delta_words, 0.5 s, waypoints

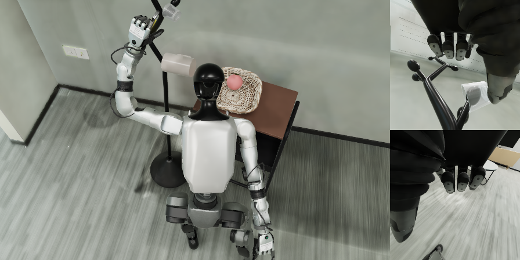R 296 1530 421, 4 98 19, -10 -18 98, 91, tips -27 -51 133, -35 -166 122, -3 -86 83, 10 -91 81, 23 -97 75. L -128 814 990, 84 -14 53, -7 -99 -15, 77, tips -5 55 139, -10 155 135, 9 90 84, 21 92 80, 32 98 73. Camera 2098, 0 83 55, 100 0 0

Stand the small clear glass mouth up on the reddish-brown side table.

L right 16 away 29 tipnear 6 ccw 3 tipleft 3 close 1
